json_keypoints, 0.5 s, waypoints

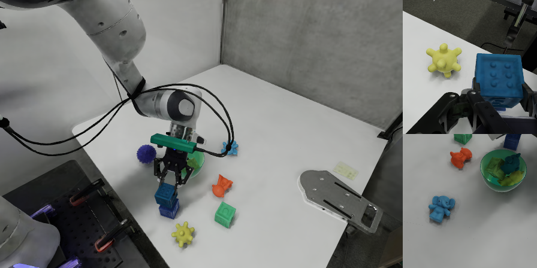R 369 -84 122, -64 -31 -70, -45 89 1, 48. Camera 191 -414 706, 52 52 -68, 71 -70 1
{"arm": {"points": [445.3, -46.1, 206.2, 384.2, -114.1, 121.2, 353.3, -53.2, 122.2]}}

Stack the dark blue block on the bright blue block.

{"arm": {"points": [447.2, -47.0, 190.9, 377.2, -97.0, 106.2, 364.8, -72.5, 106.5]}}
